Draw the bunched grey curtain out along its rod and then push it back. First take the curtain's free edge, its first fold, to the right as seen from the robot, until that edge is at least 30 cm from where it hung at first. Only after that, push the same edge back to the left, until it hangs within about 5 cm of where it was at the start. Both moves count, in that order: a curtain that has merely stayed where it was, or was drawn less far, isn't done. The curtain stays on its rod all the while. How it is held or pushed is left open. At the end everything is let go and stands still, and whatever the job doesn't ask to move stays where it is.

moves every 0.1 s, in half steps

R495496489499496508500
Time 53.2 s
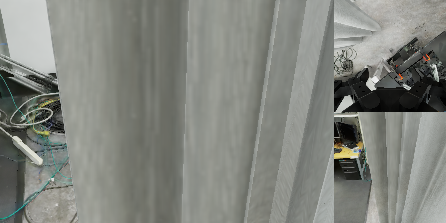C536 R545677469501600499508501600085

R489490478498492514500
R476480453496482532500
R464472431494474548500
R455462410490464561500
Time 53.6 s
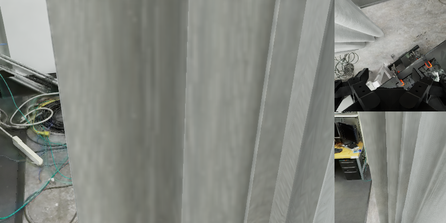C536 R542674465490599497501503600085

R449456395489458571500
R446450386488454577500
R444448380488454581500
R446448380488454581500
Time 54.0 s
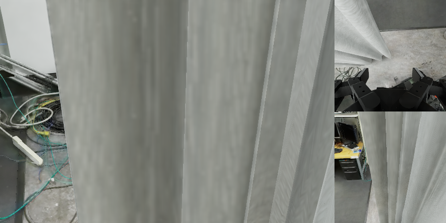C536 R535669453464593489484506599085

R448448383488456579500
R458458402490462565500
R467468421493470554500
R480480447496480536500
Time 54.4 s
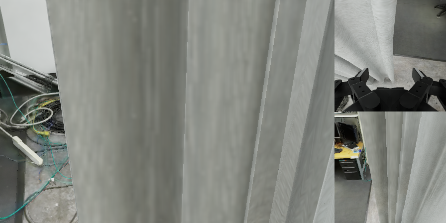C536 R529663440440577476466503594085

R490492469498488520500
R496500483499492510500
R499504492
R500508496
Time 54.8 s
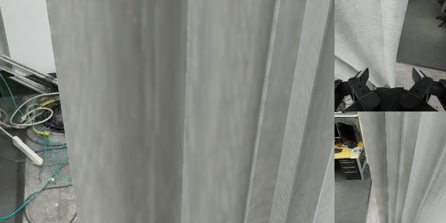C536 R527660436435571472461501592085

R502508498
R502508500
R502506502
R502504502
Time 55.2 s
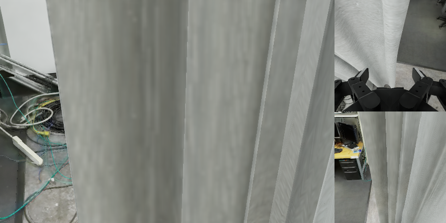C536 R527661436435571472460500592085

hold
hold
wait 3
R484496496497502508500
R469494490494502515500
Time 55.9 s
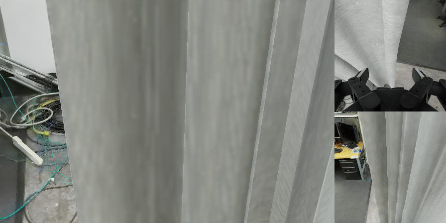C536 R527662436435571472460500592085

R434490478486502533500
R405488468480500548500
R388486462477500558500
R378484459474500563500
